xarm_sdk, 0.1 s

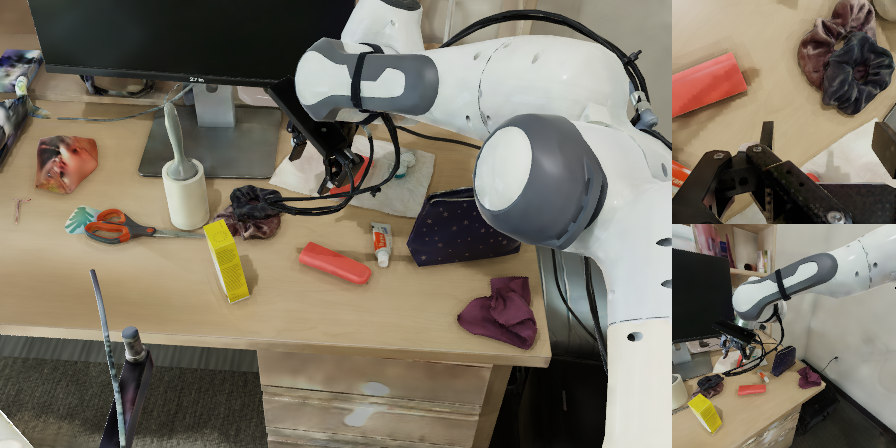R 783 181 121, 10 34 -94, 82 51 27, 72. Camera -137 266 936, 70 -10 -71, -14 -99 0
arm.set_servo_cartesian([782.7, 180.5, 120.5, 163.7, -12.8, 125.7])
arm.set_gripper_position(695)

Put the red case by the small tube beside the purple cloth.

arm.set_servo_cartesian([820.4, 146.4, 101.5, 164.2, 11.8, 132.9])
